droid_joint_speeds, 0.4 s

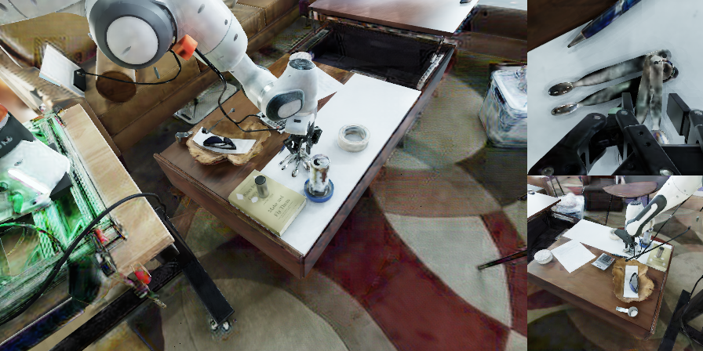R joints -15 92 3 -58 -6 150 94, 646 -144 19, 0 0 -100, 97 -25 0, 38. Camera 190 -613 746, 31 53 -79, 77 -63 -12

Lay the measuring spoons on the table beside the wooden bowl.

[0.00, 0.04, 0.00, 0.05, 0.00, -0.01, 0.00, 0.56]
